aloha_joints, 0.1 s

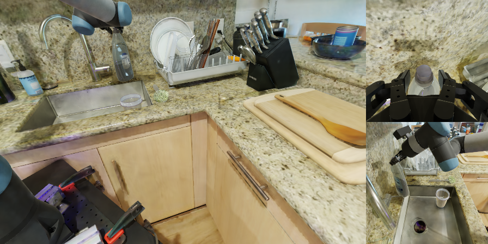R joints -156 -58 78 -161 -82 -6, 700 501 418, 65 44 -62, 56 -83 0, 46. Camera 64 -405 509, 66 52 -54, 59 -81 -6
[-2.718, -1.019, 1.369, -2.818, -1.432, -0.108, 0.55]

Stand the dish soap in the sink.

[-2.717, -1.016, 1.365, -2.818, -1.433, -0.107, 0.07]
